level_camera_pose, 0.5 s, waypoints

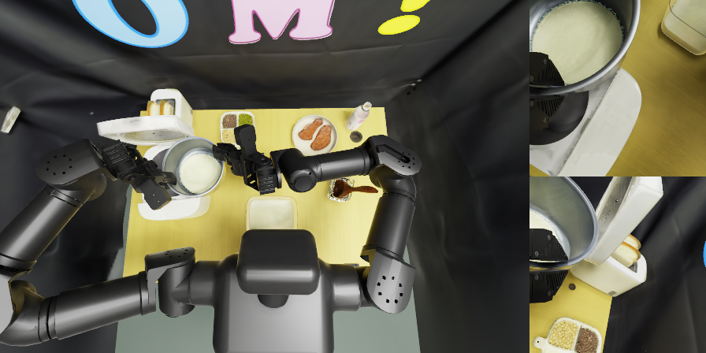R -175 742 238, -67 58 46, 74 44 52, 11. L -338 760 122, 4 100 4, -81 5 -58, 12. Camera 1029, -2 98 19, 100 2 0
R456686309433558546574544552011 L416690281504600504419505442012

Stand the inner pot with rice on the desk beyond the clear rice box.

R505690315438558553578545544000 L461695291505600503413506452000
